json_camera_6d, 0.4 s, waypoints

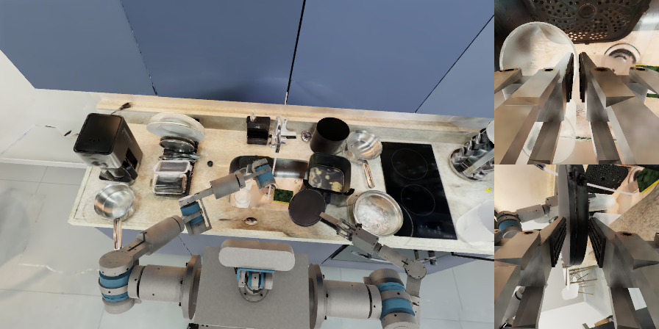R 311 217 1209, -74 -39 54, 22 63 75, 26. L 29 60 1507, -6 18 98, 99 10 4, 6. Camera 1504, 1 -48 -88
{"right": {"position": [0.311, 0.217, 1.209], "rotation": [0.636, -0.672, 0.379, 0.217, 0.628, 0.748], "gripper": 0.026}, "left": {"position": [0.029, 0.060, 1.507], "rotation": [0.089, -0.978, 0.187, 0.994, 0.098, 0.041], "gripper": 0.006}}

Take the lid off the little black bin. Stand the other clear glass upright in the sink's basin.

{"right": {"position": [0.291, 0.307, 1.253], "rotation": [0.703, -0.588, 0.400, 0.184, 0.694, 0.696], "gripper": 0.015}, "left": {"position": [0.028, 0.075, 1.531], "rotation": [0.094, -0.977, 0.192, 0.994, 0.103, 0.040], "gripper": 0.000}}
